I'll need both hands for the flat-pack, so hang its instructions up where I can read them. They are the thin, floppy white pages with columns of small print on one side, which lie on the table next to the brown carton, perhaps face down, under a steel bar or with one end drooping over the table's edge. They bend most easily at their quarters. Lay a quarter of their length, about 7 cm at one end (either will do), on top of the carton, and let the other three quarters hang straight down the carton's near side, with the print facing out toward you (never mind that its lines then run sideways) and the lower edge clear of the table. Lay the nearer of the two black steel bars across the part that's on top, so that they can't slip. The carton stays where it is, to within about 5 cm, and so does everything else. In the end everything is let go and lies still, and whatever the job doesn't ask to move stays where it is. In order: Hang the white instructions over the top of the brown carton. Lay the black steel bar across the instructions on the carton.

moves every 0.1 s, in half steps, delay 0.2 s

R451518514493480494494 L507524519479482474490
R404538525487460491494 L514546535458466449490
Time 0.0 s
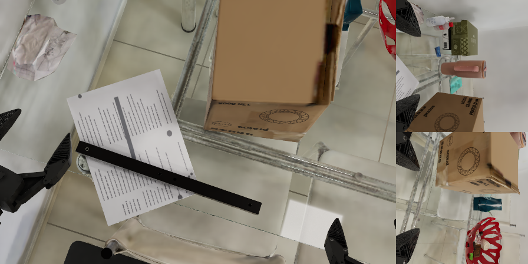C575 R569702266500560580600503498092e525689157 L438698309542526587590500457093e381675173

R379548530484450490490 L522546547454458440482e576560553
R379550530483452488492 L518546551455456442486e531552571
R380548532485452487490 L518554549454460444482
R378548531485450487493 L518554549454460444487
R382548531483450488490 L517552550455458442482e520532575
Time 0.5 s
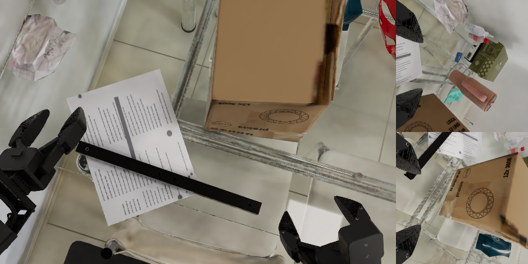C575 R545712273480569569595496532082e538687157 L441710317529543585586449496074e395686183

R380546532483450488493 L520556548452460441487e516528576
R383544533485452487490 L523560544451462443482
R383544533485452487493 L522554547453460442487
R383544533485450487490 L526554545452458441482e522514576
R386544534487450486493 L526556545452460441487e517510578
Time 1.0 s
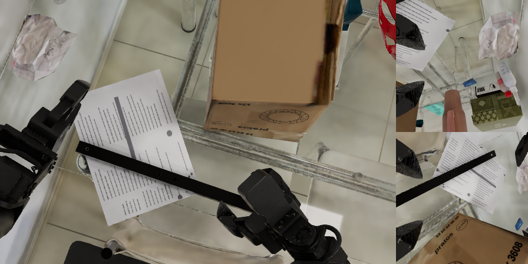C575 R514724280462581545572494569069e554684177 L445725329528564572540424552050e402693201

R392542533488454488490 L525554544454462444482
R401542529488458488493 L520554543453462447487
R431542523491470491494 L516548534461470459489e513498569
R455542517495480494500 L507544525467480471494e504496560
R480546505496490495500 L503544512473492484500
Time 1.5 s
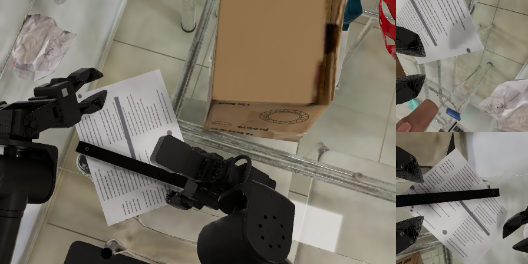C575 R487735288458589519539499592057e553682205 L451739339541573554480449584027e408695219

R493544499 L501540506478498491500
R502528499 L497524504487498495500e481496526
R499510498 L495508503e481498511
hold
hold
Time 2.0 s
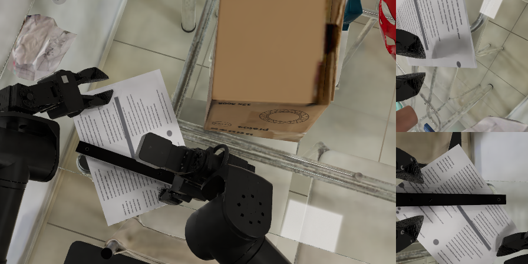C575 R484744289459590514533500595055e549682210 L452748341547577542468470590023e408694229

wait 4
R500504500501502502490 L501504502
R498508501501502502490 L499508503497502499500
R496512497500502500492 L499512503495502498500e469496519
R497510499 L497510504e461494521
R499510498 L496512500
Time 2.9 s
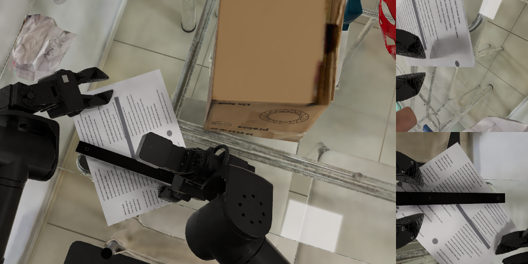C575 R483745289458590515534499594047e548682209 L452749341548577541469471590023e406694230

R501512497 L501514497
R501514497 L501514497
R499512498 L499512498e466494512
R499506498 L499512498e458492515
R500500500 L500500500500500500500
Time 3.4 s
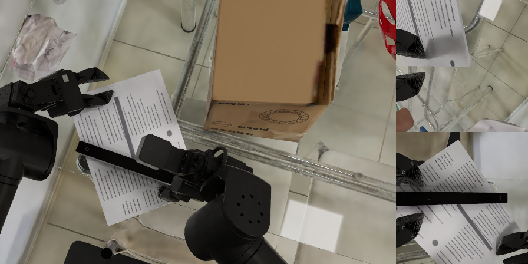C575 R483747289459590516534499594045e548683209 L452751342548577541469472591023e401693232

L500500500500500500500
hold
hold
R500512500 L499500498
R500522500
R499518498500500500460 L499500498500500500477
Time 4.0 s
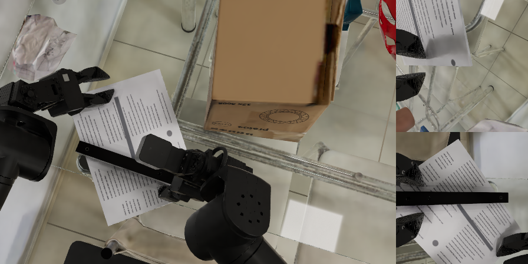C575 R483747289459590516534499594045e547683209 L452751342549577541469471591023e397692234

R499506498500500500460 L499500498500500500477e491498504
R499500498500500500465 L500500500500500500485e491498504
R500500500500500500476 L498500501500500500492
R500500500500500500476 L498500501500500500492
R500500500500500500476 L500500500500500500492
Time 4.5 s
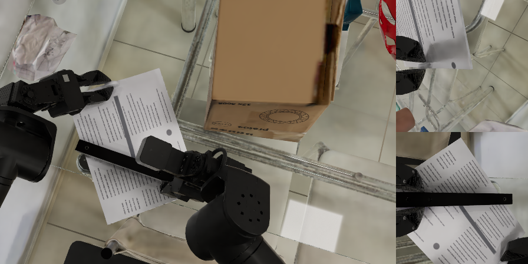C575 R483750289459590515534499594025e547683208 L453751342549577541469471591009e396692234

R500484500 L500486500505500502492
R500470500 L500472500511500504492
R514448498 L499456507521500508492
R532434494 L497448512529500511492e468498480
R526456499 L500468504518500505492e473496489
R509482505 L505492496
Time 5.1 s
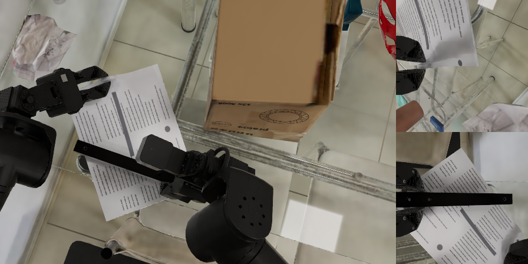C575 R485744288458590514533501594025e549682208 L452744344545574550470460586009e394693231

L505502496
L503500496
hold
L503502496
hold
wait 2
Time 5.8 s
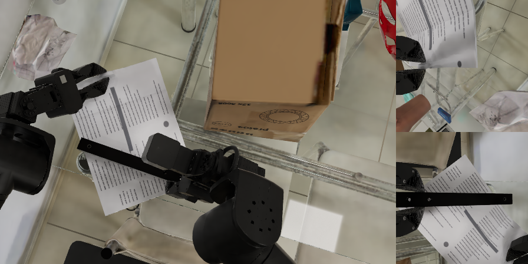C575 R487740288458590515534499594025e552681208 L452741344544572554471455584009e391692230

hold
R539480488 L500454496508502503492
R576460478500496500490 L502408490513504505492
R599450476 L506382489518506505492
R595450475500496500490 L505382487520506506492
R593450472500494500490 L509388476520508506492
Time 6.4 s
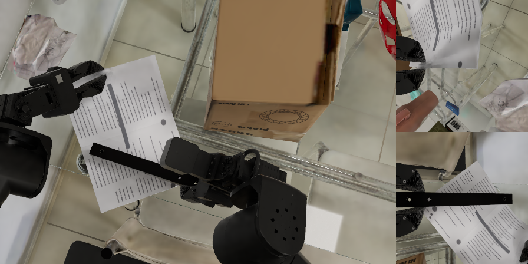C575 R496735285458590514532500595025e559678204 L452730342544570557473450582009e389692229

R596450475502496499490 L513392467520508504492
R596450473502496499490 L517400452520510504492
R594450474500496500490 L521404441520512504492
R590452475500496500490 L526410428521514503492
R589452478 L528412423523516502492
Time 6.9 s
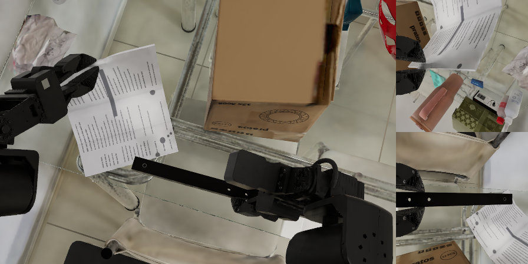C575 R520722277458590512527500596025e574668192 L454704334544562565481435574009e383690225

R582454477500496500490 L532418417521516503492
R577456480 L530416418523516502492e486496456
R570458485499498498490 L540422420521516501492e501500460
R564460485499498498490 L542430425516514501492
R556460487500496500490 L557436433513514500492
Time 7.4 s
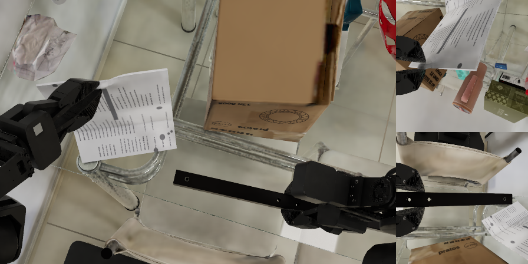C575 R540711271457590510522500597025e583656182 L461682315551550570493421561009e378689217

R552462489e522450481 L565444441513512499492
R545464492500498500490e520452486 L582454453510512498492
R528478498 L556474474504508498492
R509492500 L525488493
L501494502
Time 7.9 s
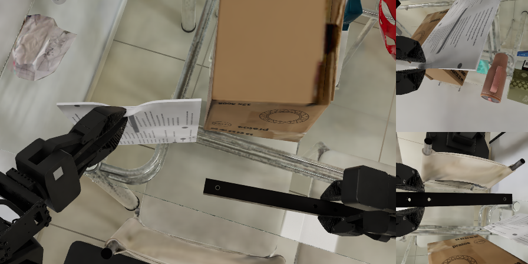C575 R552702268457590508519500598025e587647178 L475670301557543570500415553009e386692214

L499496503
L499496503
L499496503
hold
hold
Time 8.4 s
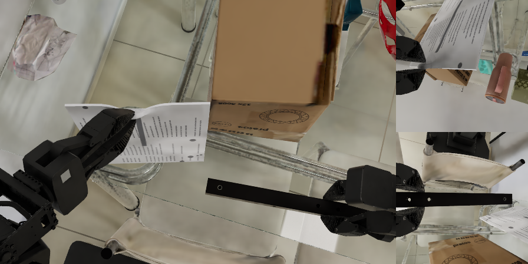C575 R552701268457590508519500598025e587646178 L477669300558543569500415553009e388693214

hold
hold
hold
hold
hold
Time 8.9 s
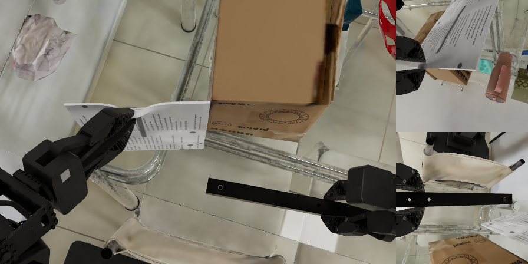C575 R552701268457590508519500598025e587646178 L477669300558543569500415553009e389693214

hold
hold
hold
hold
hold
